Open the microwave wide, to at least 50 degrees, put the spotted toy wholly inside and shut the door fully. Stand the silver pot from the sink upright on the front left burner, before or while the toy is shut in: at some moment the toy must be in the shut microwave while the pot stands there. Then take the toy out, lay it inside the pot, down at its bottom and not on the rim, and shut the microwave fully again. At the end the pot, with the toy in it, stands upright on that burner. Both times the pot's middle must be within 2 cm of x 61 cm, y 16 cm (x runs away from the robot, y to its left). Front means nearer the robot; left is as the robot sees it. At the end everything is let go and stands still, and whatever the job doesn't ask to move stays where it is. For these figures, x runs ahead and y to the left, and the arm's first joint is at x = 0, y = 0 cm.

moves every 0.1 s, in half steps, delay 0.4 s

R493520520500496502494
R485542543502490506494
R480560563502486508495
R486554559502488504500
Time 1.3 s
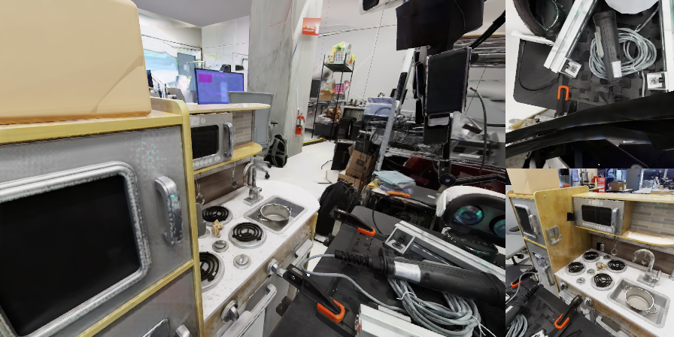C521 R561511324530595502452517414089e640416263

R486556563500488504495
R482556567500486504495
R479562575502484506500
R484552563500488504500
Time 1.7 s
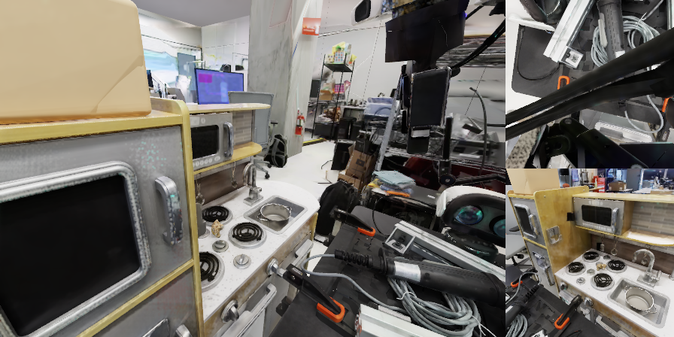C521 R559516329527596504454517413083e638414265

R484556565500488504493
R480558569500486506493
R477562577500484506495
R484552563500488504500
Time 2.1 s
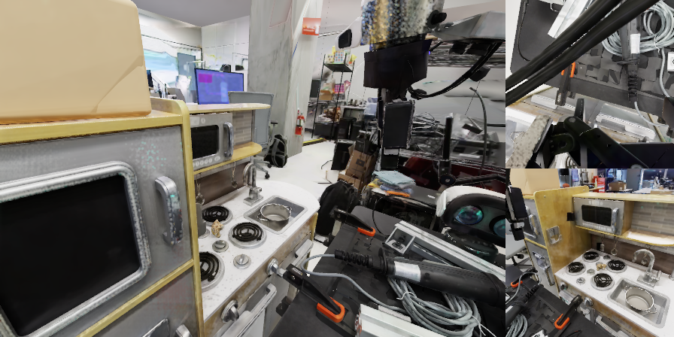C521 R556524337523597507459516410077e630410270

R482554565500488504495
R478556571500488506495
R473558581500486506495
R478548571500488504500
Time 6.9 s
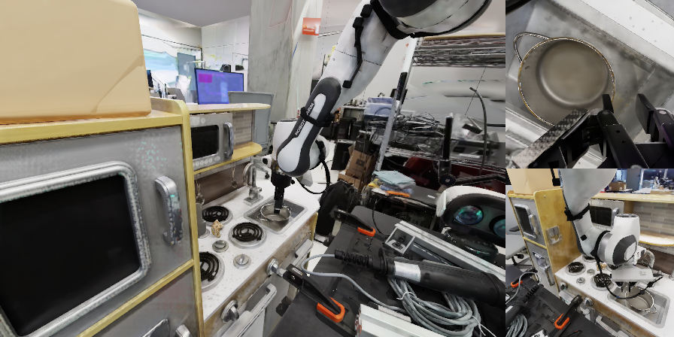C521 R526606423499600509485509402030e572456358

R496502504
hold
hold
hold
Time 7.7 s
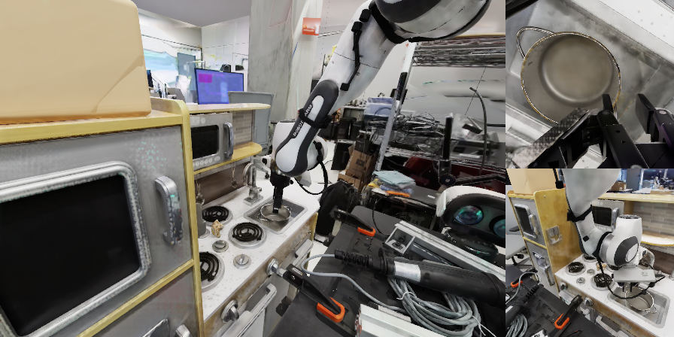C521 R525607425498600509485509402030e573457359

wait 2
R506528500500494500500
R508556500500490500500
R510566502500490500500
R506582508502492502500
R500592514504492502500
R495582518506494504500
R493572520506496504500
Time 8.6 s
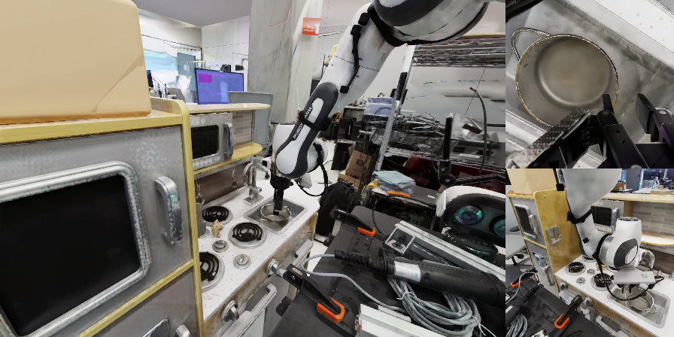C521 R526610424498600508487507401030e572459359

R493548520508496504470
R493526522508496504470
R495510520508496504473
R497502516508496502483
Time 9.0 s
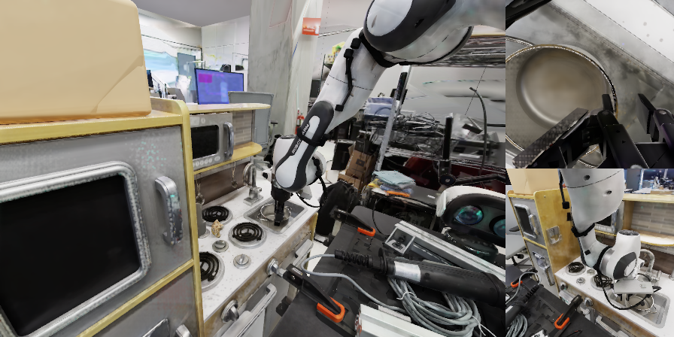C521 R528621423499600506490505401030e572468362

R498502514506498502493
R500504510506498502494
R500504510506498502494
R500502506
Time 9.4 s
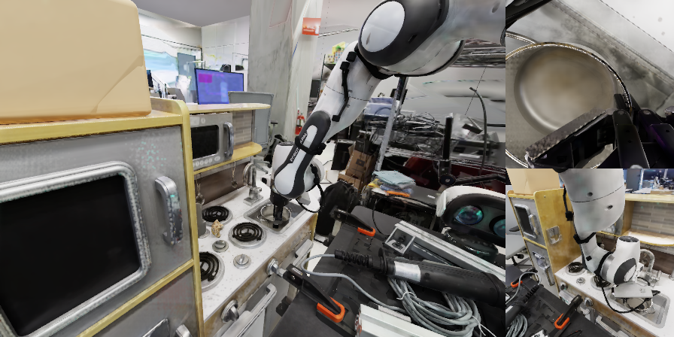C521 R527625424498600506490506401007e571473363

hold
hold
hold
R500474498
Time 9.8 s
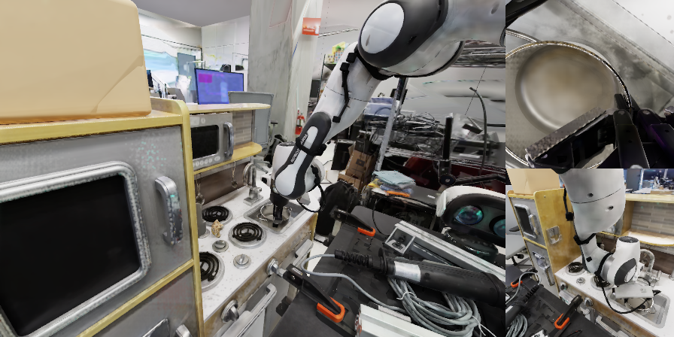C521 R527626426497600508491508401006e571473363

R500446498
R500410498
R502378494
R506354488
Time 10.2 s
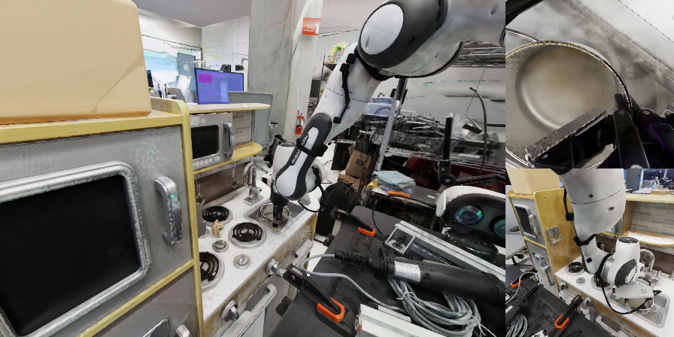C521 R527626426497600509491509401006e571473363

R507342484
R507376480494500498494
R509412476494500498494
R513452470492500496494
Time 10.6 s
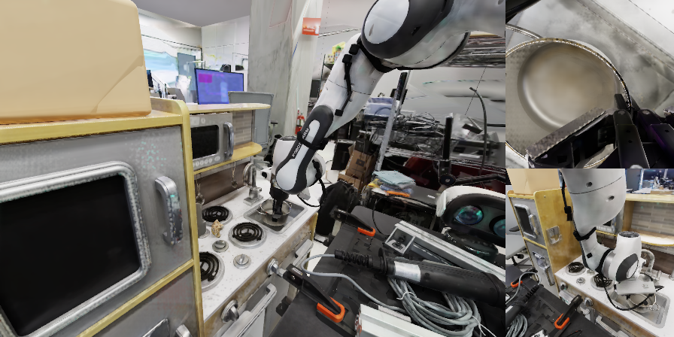C521 R526618428496599511491511401006e572468362

R515478467492498496494
R513486470492500496494
R511484474492500496494
R509482482494500496494
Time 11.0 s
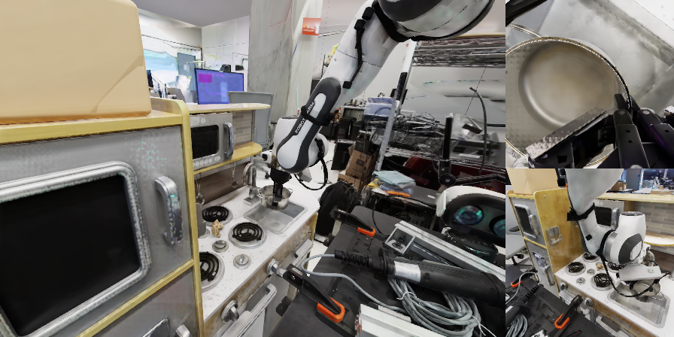C521 R525603430495599513490512401006e574456359

R506480490
R504486496
R502494498
hold
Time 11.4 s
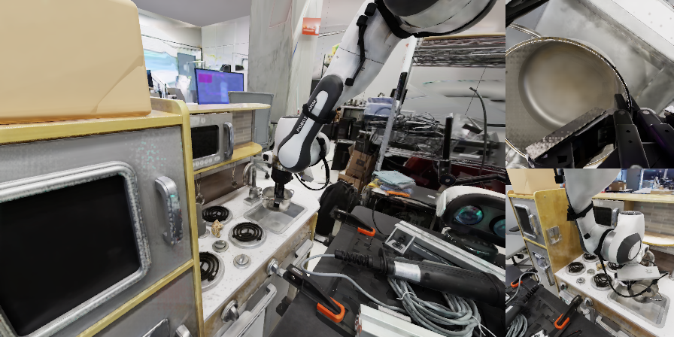C521 R526603427497599510491510401006e575455359

R498506500
R498506502
R496506502
R496504504
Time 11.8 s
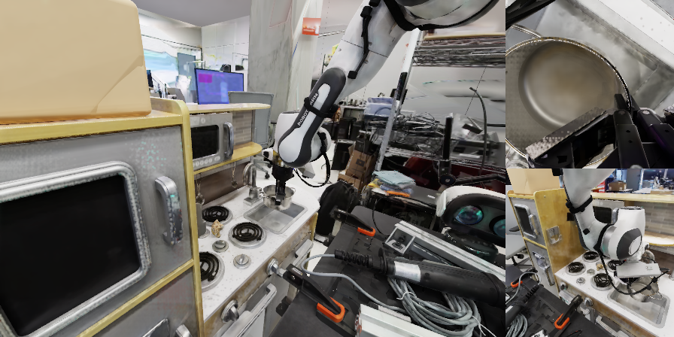C521 R527600426498600509491509401006e575452358

R496504504
R496504504
R496504504
R496504504
R487490478500488502494
R478478453500476502494
R474464431500468502494
R471454417502462502494
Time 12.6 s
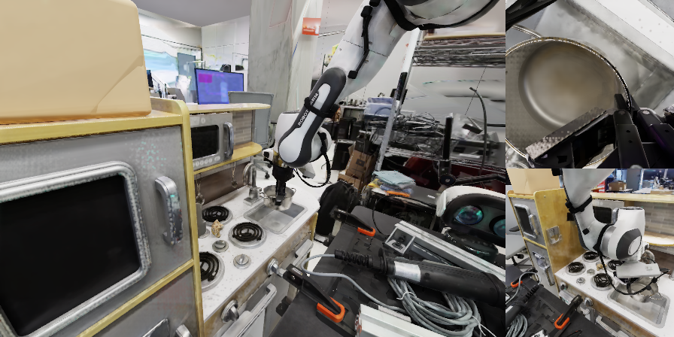C521 R527600425498600509491508401006e575452358

R473444411504456502494
R481448425506462500494
R479452425506458500494
R477456423506454500494
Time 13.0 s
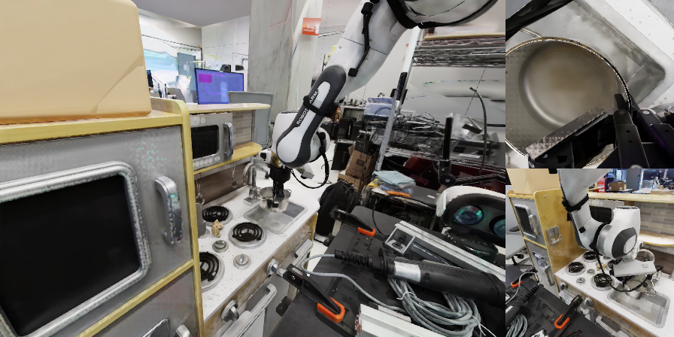C521 R523599420496600507501507400006e575450357

R482464439504464502494
R478468437504460502494
R472470435504454502494
R466472431506448502494
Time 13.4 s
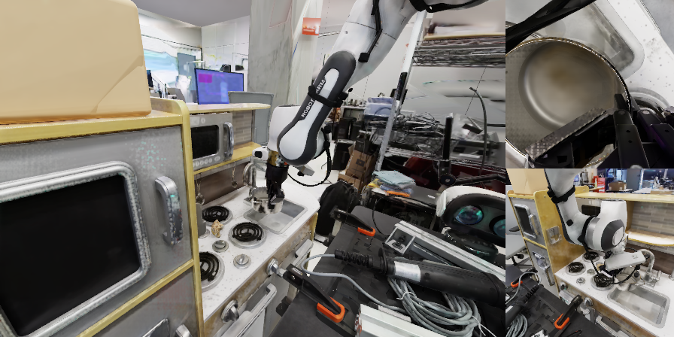C521 R518594409495600506521507403006e576444353

R459474427504444502494
R460478429504444504494
R460480431504442504494
R460484437504442502494
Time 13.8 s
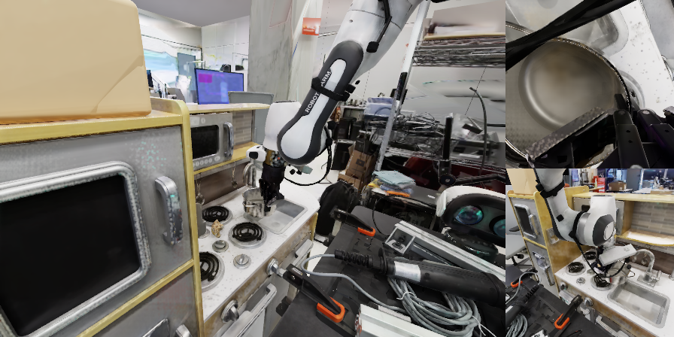C521 R513592400494600504541507409006e576441351

R460488441504442502494
R460492443504442502494
R462496443502442500494
R460504443502442500494
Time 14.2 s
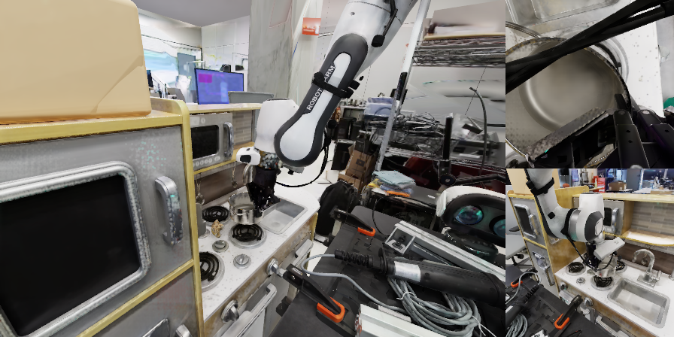C521 R505590389492600503565507424006e575440349

R458510445502442500494
R456518447502442500494
R452522452502444500494
R448530454502444500494
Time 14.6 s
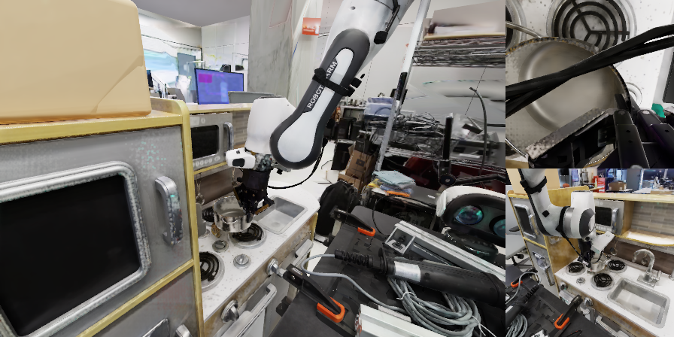C521 R498589380490599501584509446006e574440349

R444536454502444500494
R449546460502448500494
R455550468502456500494
R461550475502466498494
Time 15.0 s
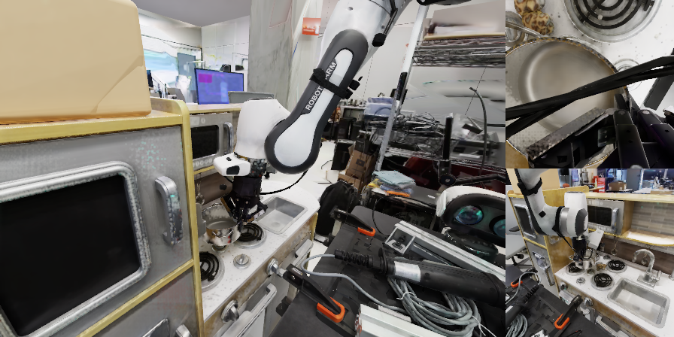C521 R492590371490599498596509472006e572442349

R467546481502472498494
R474534489504480500494
R480530495504486500494
R486526498504490500494
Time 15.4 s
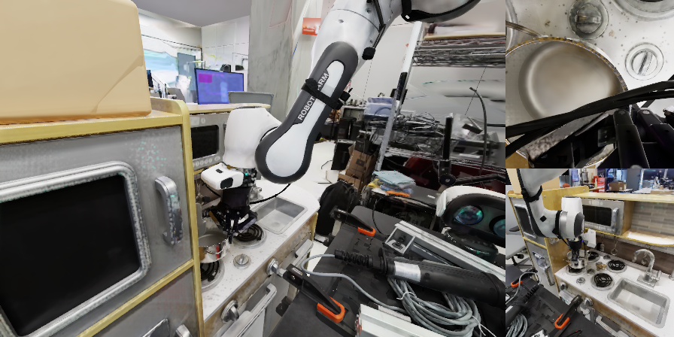C521 R486595365491599495600509496006e569447351

R488526500504492500494
R490526500504494500494
R490528500504494500494
R492530502504494500494
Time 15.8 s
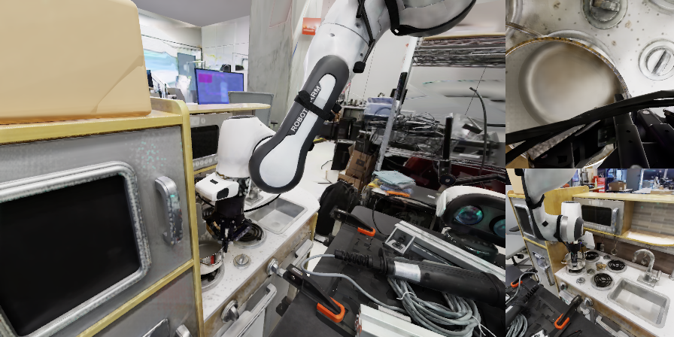C521 R483600362491599494599509506006e567452353

R492524502506496500494
R492518504506496500494
R492514504506496500494
R494512502504498500528
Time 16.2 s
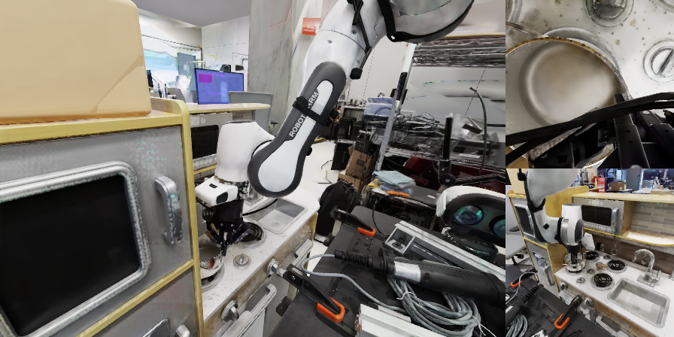C521 R482602361491599493599509507006e566454353

R496512504504498500528
R496512504504498500527
R496512502504498500517
R496508500502500500507
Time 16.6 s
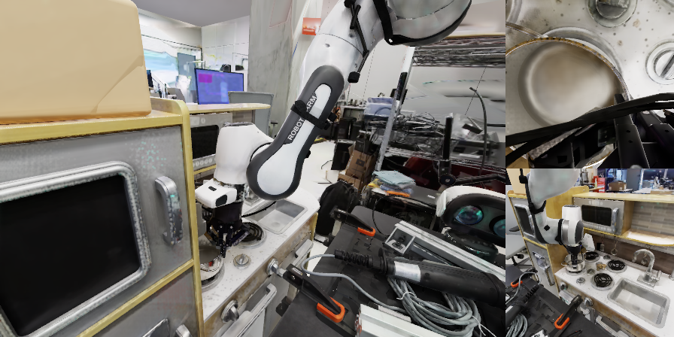C521 R482603362491599493599509508006e565455353

R496504500
hold
hold
hold
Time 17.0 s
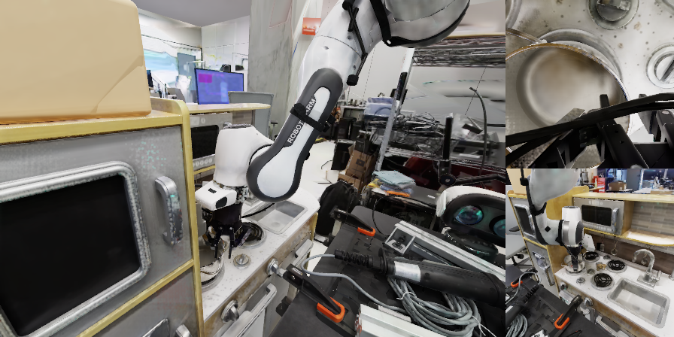C521 R482605362492600495599509510034e565456353

hold
hold
hold
hold
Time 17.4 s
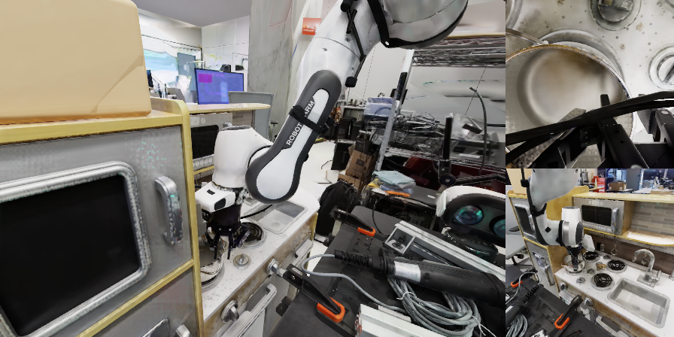C521 R481605362492600495599509510033e564457353

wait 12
R508454506498510500500
R512410514496520500500
R517392523494534500500
R523388529492544498500
R531408529490552494500
R533428523488554492500
